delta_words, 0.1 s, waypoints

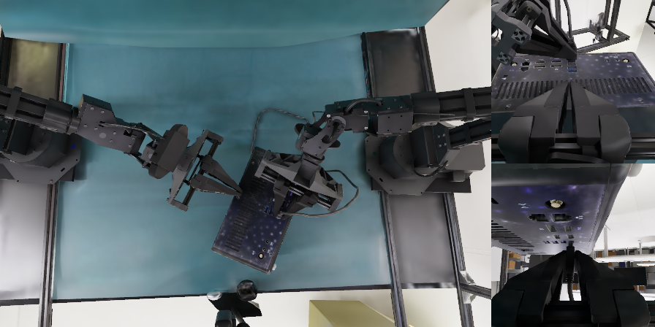R 93 587 14, -32 67 -67, 90 0 -43, 7. L 7 579 53, 89 14 -43, -44 0 -90, 0. Camera 815, 4 98 18, 100 -4 0

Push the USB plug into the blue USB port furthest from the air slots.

R right 8 down 26 away 5 tipaway 2 tipright 3 close 7 L away 1 tipaway 0
